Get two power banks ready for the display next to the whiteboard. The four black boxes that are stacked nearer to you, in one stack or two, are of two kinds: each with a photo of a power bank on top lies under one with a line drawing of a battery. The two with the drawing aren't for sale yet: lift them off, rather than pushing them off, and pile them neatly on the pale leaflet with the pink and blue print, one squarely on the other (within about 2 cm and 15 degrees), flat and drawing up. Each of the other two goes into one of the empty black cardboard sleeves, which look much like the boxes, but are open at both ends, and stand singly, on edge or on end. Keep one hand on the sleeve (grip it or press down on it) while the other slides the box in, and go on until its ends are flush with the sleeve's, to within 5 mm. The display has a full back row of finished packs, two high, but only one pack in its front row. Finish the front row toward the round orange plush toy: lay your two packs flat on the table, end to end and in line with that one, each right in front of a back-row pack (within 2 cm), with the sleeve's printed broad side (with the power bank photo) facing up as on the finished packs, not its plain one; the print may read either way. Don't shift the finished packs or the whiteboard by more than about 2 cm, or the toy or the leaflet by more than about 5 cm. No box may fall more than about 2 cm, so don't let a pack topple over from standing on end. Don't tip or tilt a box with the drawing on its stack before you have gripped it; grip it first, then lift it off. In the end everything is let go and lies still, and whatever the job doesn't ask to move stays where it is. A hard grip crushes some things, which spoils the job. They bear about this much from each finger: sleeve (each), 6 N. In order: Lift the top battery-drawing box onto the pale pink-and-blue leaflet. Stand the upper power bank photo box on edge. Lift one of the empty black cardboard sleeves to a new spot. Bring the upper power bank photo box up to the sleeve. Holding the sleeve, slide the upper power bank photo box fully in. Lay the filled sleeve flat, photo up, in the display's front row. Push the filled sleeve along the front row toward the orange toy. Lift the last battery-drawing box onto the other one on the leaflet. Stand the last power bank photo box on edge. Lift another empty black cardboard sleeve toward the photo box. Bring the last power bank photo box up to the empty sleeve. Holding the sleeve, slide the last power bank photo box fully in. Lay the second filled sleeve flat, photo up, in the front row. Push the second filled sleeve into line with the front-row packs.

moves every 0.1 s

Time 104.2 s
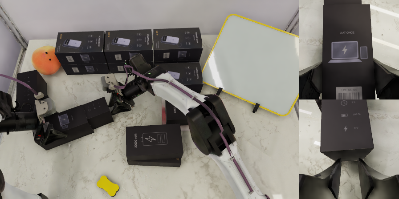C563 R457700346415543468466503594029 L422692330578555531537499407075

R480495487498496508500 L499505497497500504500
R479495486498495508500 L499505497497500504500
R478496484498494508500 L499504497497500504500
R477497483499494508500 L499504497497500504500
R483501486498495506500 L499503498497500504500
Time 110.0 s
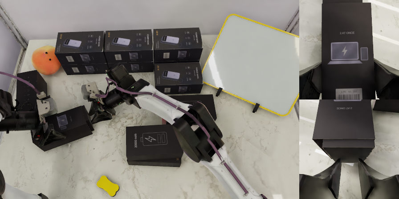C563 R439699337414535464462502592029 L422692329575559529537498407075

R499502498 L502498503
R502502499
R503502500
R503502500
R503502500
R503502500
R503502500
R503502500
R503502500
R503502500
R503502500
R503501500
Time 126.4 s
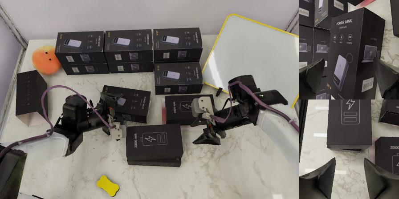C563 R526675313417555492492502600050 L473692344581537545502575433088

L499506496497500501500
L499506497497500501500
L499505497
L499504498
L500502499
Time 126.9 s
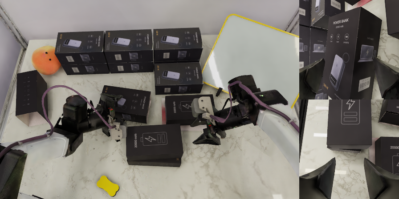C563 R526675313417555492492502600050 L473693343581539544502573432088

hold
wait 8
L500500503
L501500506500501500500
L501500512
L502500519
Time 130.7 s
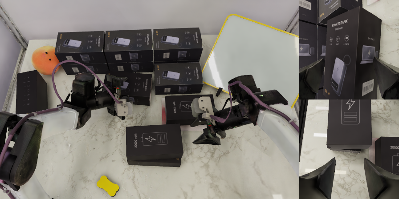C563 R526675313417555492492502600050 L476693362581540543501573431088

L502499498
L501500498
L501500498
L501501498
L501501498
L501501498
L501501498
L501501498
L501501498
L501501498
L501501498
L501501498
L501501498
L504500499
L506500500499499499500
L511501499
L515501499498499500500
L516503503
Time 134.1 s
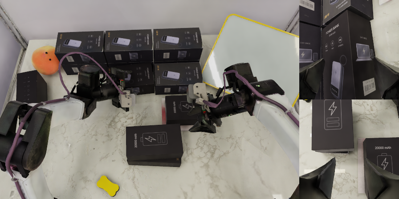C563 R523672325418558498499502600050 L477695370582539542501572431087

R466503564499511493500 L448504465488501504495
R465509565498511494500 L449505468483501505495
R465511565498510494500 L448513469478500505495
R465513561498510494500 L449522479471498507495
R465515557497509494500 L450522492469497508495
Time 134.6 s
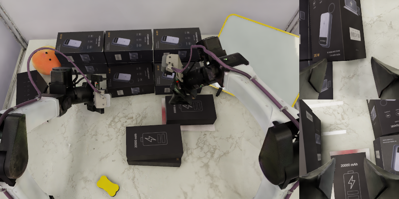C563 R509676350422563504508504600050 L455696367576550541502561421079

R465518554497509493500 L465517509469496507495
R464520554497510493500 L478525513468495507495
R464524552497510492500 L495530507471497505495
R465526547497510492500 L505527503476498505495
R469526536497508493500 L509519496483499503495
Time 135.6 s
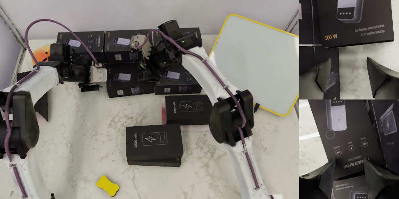C563 R489690379428569512519503598050 L449700381571562533502544410064

R496499499 L503508488491499501495
R496501498 L503508488491499501495
R496502498 L503507488492500500495
R496502498 L502506490493500500495
R497502498 L501504493495500500495
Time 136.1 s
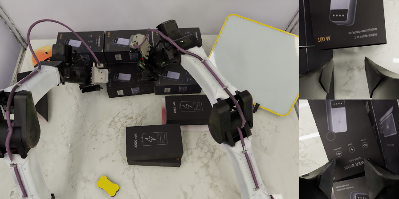C563 R488689379429569513520503598050 L449701378570565529502539408055

L500502496497500500495
hold
hold
hold
L500499502
L500499502
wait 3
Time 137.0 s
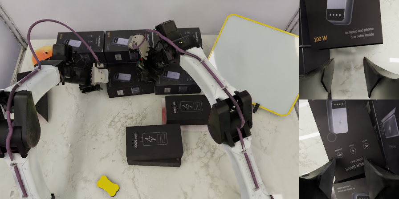C563 R488690378429570513521503598050 L449702378570566528503536407051

hold
hold
hold
hold
R499500502502499501500 L502499502
R498502504503499501500 L503499502502499500500
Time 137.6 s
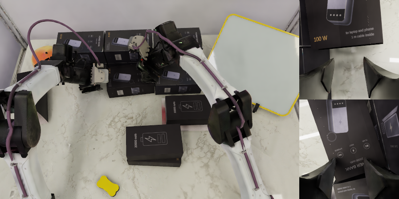C563 R488690378429570513521503598050 L449702378570566528503536407051

R498506504503499501500 L505499502
R498511504503499501500 L507499502
R498515504 L508501499
R499519504 L507502498
R500522503501500499500 L506502498
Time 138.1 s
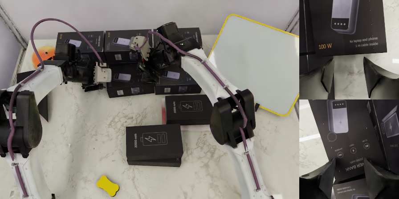C563 R488690378427567513520502598050 L452701379571565529502539408051

R500524503 L505502497
R500525502 L504503496
R500525502499500497500 L505503496
R501525501499500496500 L504503496
R501526501498500496500 L505503495
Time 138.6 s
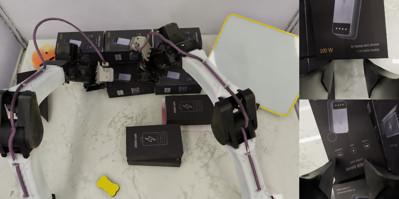C563 R488690378426566514520502598050 L454701379570565529503539408051

R501525501498500496500 L505503494498500500500
R501525501498501495500 L504503494
R501525501498501495500 L504503494
R501524501498500496500 L504503494
R501524501498500496500 L504503494
R501524500498500495500 L504503494
R501524500498500495500 L504503493
R501523499497500495500 L503503493498501500500
R502521498497500495500 L499503492498502500500
R502518497496501495500 L496502491498502499500
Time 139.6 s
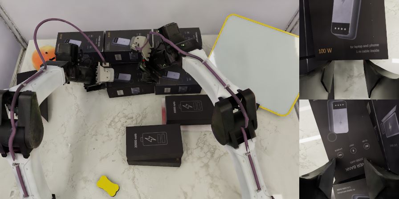C563 R488690378426566514520502598050 L454701379570565530503539408051

R503514497496501494500 L490500491498502499500
R503511497496500494500 L486499492498502499500
R503508497496500495500 L483496494
R503507497497500495500 L482493498
R503507497497500496500 L483492501
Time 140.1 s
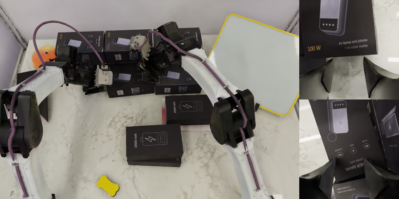C563 R488690378427567513520503598050 L452703376570567526501535406051

R502504498498500496500 L484491503
R501501499499500497500 L485490505503500499500
R501499500500500497500 L485489506503500499500
R500497501 L483489508503499499500
R500497501 L485488508504499499500
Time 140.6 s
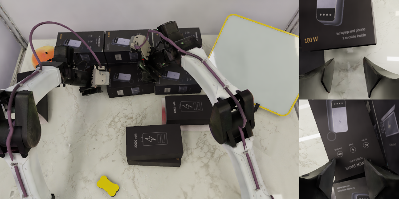C563 R488689379428568513521503598050 L449704375570567525502534406051

R499497501 L487488508504499498500
L490488508504500498500
L491488508504500498500
L491488508504500499500
L491488508504500499500
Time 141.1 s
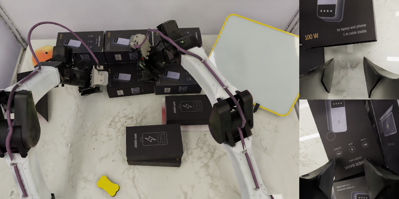C563 R488689379429569513521503598050 L448703376570567526502534406051

R498499499 L492488508504500499500
R499500498 L495489507503500499500
R499500498 L499493503
L501496500
L502499499
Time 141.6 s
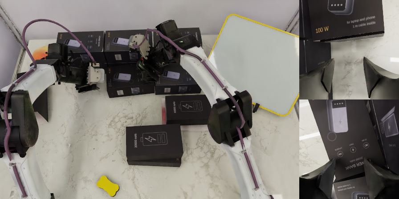C563 R488689378429570512521503598050 L446701378570565528503537407051

hold
hold
hold
R504492496500498501500 L499495491497500499500
R509486491500497501500 L497491481494500499500
R520471479501494501500 L499479463490499498500
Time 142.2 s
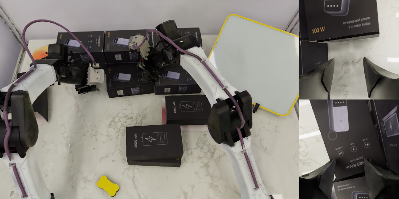C563 R489690378430570512519503598050 L446701375571566525503534406051

R529456468501493502500 L502467449488498498500
R537445453502492503500 L508463436487498498500
R541439448505492505500 L514467429486497498500
R541449439505491506500 L521477426484496498500
R539461433504490506500 L528485424483496498500
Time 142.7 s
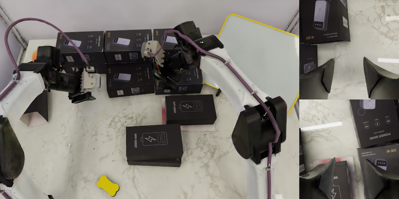C563 R502676359430572506511502599050 L449684355572566521504527404051

R537477427502490505500 L533488423482496498500
R536487423501490505500 L533488424482495499500
R535493422500491505500 L533490427483494499500
R533496422501491505500 L533492430484494500500
R528499429501491505500 L531498435484494500500
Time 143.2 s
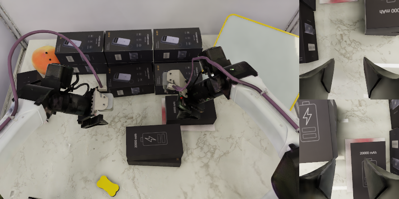C563 R517674331430571499501502600050 L465674327575565512503515401051

R525505432500491505500 L530502441484494501500
R517509446500492505500 L523509455486494502500
R512512457499494504500 L518513468488494502500
R506510471498497504500 L509516483492495503500
R503507480497499503500 L504516492495496503500
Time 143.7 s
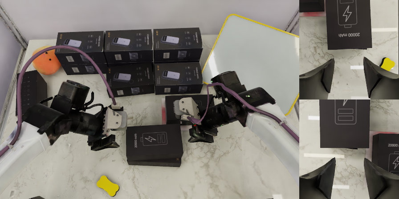C563 R523677315430571495494500600050 L474672311576565503503502400051

R501503487497500504500 L500514499497496503500
R499501491497500504500 L499513502499497503500
R499500491498500504500 L498512502499497503500
R499500491498500504500 L498512502499497503500
R499500491498500504500 L498512502499497503500
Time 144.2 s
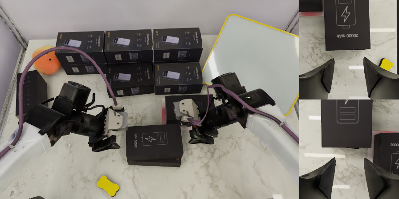C563 R523678314430571495493501600050 L474673310576565503504501400051

R499500491497500504500 L498512502499497503500
R500499492498500504500 L498510502500498503500
R500498496499500503500 L499506502
R500499497 L500503502
L500502501
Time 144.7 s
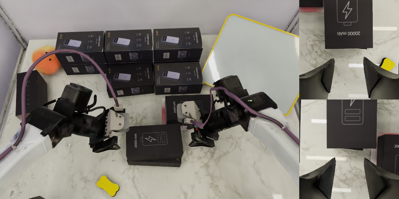C563 R523677312428569494493502600050 L474675311574567505506501400051

hold
hold
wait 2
R500504503 L501505502500500499500
R499508506502500500500 L502509505502500499500
R498517507 L503518505
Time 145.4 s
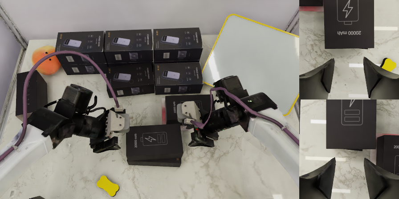C563 R523678312427568494493501600050 L474677311574567505506502400051

R498525507501501500500 L503524506
R496528506 L505527505501499499500
R494529505499502499500 L507526505
R489522504 L512516505501499499500
R486515502498501500500 L515507505501500498500
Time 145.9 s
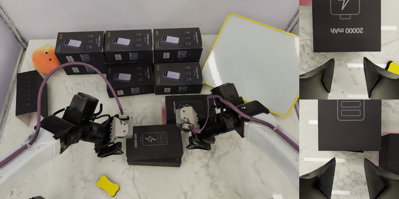C563 R522686313426568495494500600050 L475687310574567504506500400051

R482505501498499502500 L518497505502501496500
R482501500498499503500 L518492505503502494500
R484499498498498504500 L517488504503503493500
R484496496498497505500 L517486504503504492500
R484492495498496505500 L517481502503505492500
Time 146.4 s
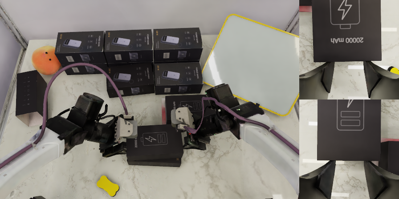C563 R518686313425566495493500600050 L478688310575566504505500400051

R484487494497495505500 L517477501503505492500
R486480494497495505500 L517470503503504493500
R487473494497494506500 L517463505503504493500
R494467501498494506500 L525456514504504493500
R500463509499494507500 L532452525505504492500
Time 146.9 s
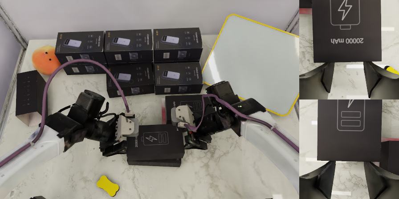C563 R520682313426567493493502600050 L480683311574567502505498400051

R508466518500494507500 L541456534506504492500
R511473521499494508500 L545462538506504492500
R510479519498493509500 L545468536505503492500
R510482520497493510500 L546471536505504492500
R510483523498493510500 L547473537505504491500
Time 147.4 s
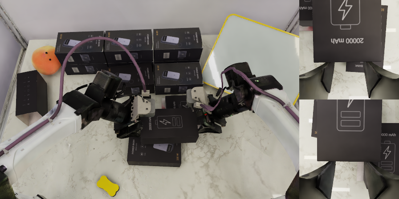C563 R530677323427569495495501600050 L490678321574567502504499400051

R509484523498494510500 L546473536506504491500
R509487523498494510500 L548476535506504491500
R510489524498495509500 L549477535506504491500
R509490525498496509500 L549478534506505491500
R508494526498497509500 L550481534506505491500
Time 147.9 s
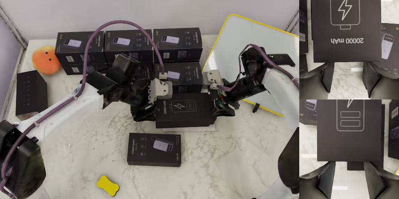C563 R542677337427569496495501600050 L502679336575567502503499400051

R507498525498497509500 L550483533507506490500
R505500522498497509500 L549483529507506490500
R499505519499497509500 L544487523507506490500
R494508515499498509500 L540490517507506490500
R488508508499498508500 L533491510507506490500
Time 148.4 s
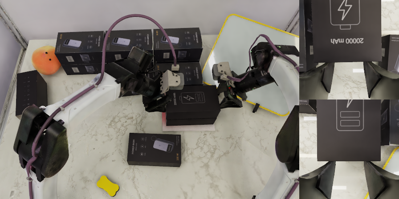C563 R550682346427568497497501600050 L510684345574567501503499400051

R485508505499498508500 L530490508508506490500
R484506503499498508500 L527488506508506490500
R484508500498498507500 L525489503507506490500
R485510497497497506500 L521493500505505492500
R487511495496497505500 L517496498504505494500
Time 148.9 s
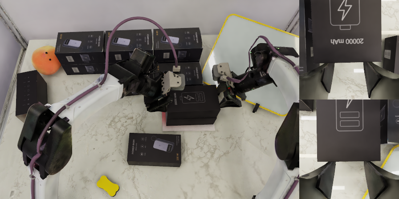C563 R551685348427568499497498600050 L511687346574567503503500400051

R493510494496498503500 L511498498502504496500
R497510494495498501500 L505500498501503498500
R500510493495498500500 L502502498501502499500
R503509493495498500500 L498502498500502500500
R506509494495498499500 L495502498
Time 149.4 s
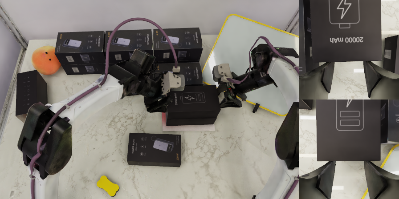C563 R552686348427568499496497600050 L511687346574567503503500400051

R508509493494499499500 L493501498500501500500
R509509493494499498500 L490501498
R508508493494499498500 L491499500500501500500
R509505496495500499500 L493491502
R509503498495500499500 L493486505503501498500
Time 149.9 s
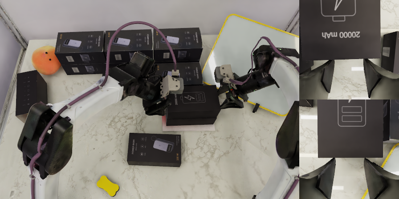C563 R553686348427568498496498600050 L509690345573569501503498400051

R508503498495500499500 L493486505503501498500
R506503499496500499500 L494487504502501498500
R504502498496500499500 L495487502502501498500
R503502498496500499500 L496486502502501498500
R503502498496500499500 L496487501502501498500
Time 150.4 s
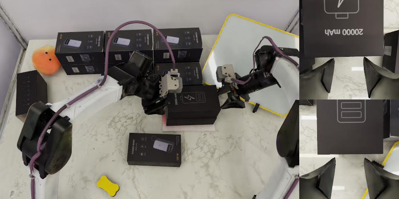C563 R554686348427568498496499600050 L509690345573569502504498400051

R503502498496500499500 L496487502502501498500
R503502498497500499500 L497487501502501498500
R503502498 L498487500502502497500
R502502498 L500489499502502498500
L502493499
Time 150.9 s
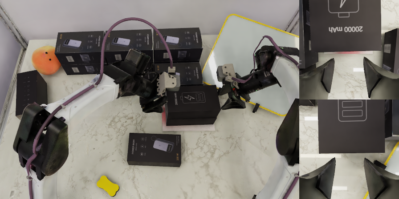C563 R555687347426567496497502600050 L507687346574567502503500400051

L501499499
L501502500
L501502500
L502502501
L501502501
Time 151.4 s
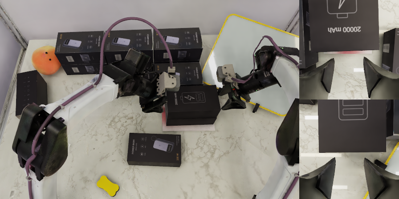C563 R555687347427568496496502600050 L507687346574567502502500400051

L501501501
L501501501
L501502501
L501501501
L501501501
L501501501
L501501502
L500502501
L500503501
L500504500
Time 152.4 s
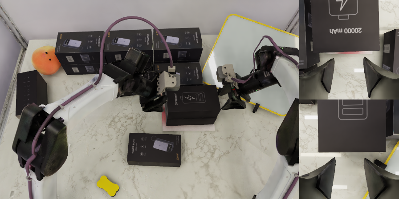C563 R555687347427568496496502600050 L508686346574567502502501400051

L500504500
R505497500502504500460 L496501498501501499495
R510494500503508501460 L493497496503503497495
R515490485511512501468 L484494489506506496495
R518483467517515502495 L476489481509508494495
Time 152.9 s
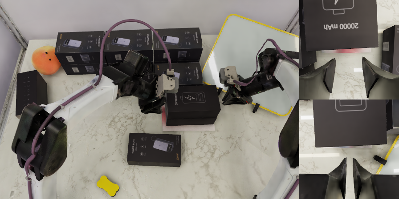C563 R558689345427569502502499600007 L505689344574567500500500400046

R502478450527508502500 L468481475512510493495
R485475450537501501500 L467474472515511490495
R463486450539490502500 L468477470516512490495
R450497450538483502500 L468487466515512491495
R444502460536477503500 L469495464514512491495
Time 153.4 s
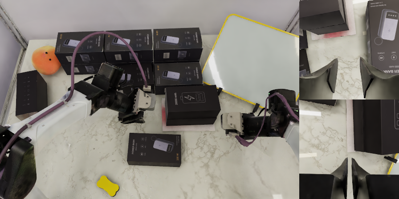C563 R551685320428566524498463593005 L491685332578562499491511401038

R444504467534475503500 L469499462513512492495
R447505479531475504500 L470501462514512491495
R449507486528475504500 L472502463515512491495
R453510492522479505500 L475506464515513491495
R456511495517483505500 L477509465515513491495
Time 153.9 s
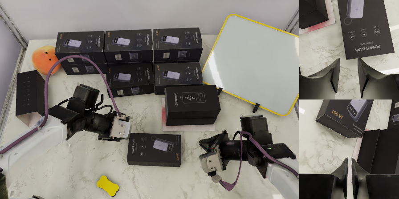C563 R534690309422559519473439574005 L479687319582557498482522404031

R467508496510489505500 L483510473512511492495
R477507496504494504500 L488511478509508494495
R489505498500499503500 L495508486505505496495
R495505498 L498507489502503497495
R498506497 L499503492501502498495
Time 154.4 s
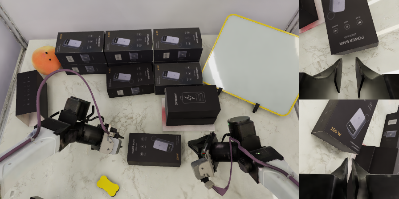C563 R525691309418555516467431564005 L474692312584554496476530408022

R499507496 L499502493501501498495
R499507495 L499501494501501498495
R500507494 L499501493501501498495
R500506495 L499501493500501498495
R500503497 L499501493500501498495
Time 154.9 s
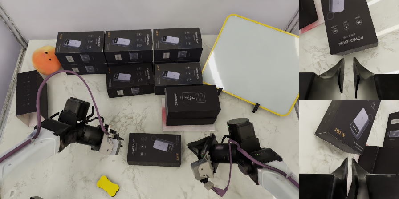C563 R525693308418555515468433567005 L474692312584554496476531408014

L499501495500501498495
L499500497501501499495
L500499499501500499495
hold
hold
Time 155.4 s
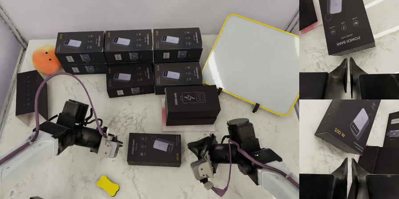C563 R525693308418554515468433567005 L473692310585552496476533409003

hold
hold
hold
R498502502502500500500 L501505502500500500500
R496505506504501501500 L502509504502499500500
R494513506505501501500 L503519503
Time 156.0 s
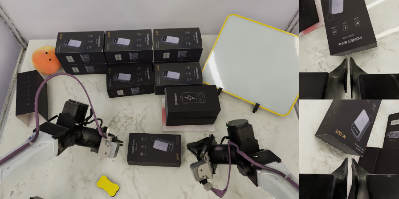C563 R524694307417554515468432566005 L474692311586552497476535409003

R494521507504502501500 L503529502
R494526507503502500500 L504533502
R495525509503503500500 L506532502
R493519510503503500500 L509525502500499501500
R492514510503503500500 L510519502499498501500
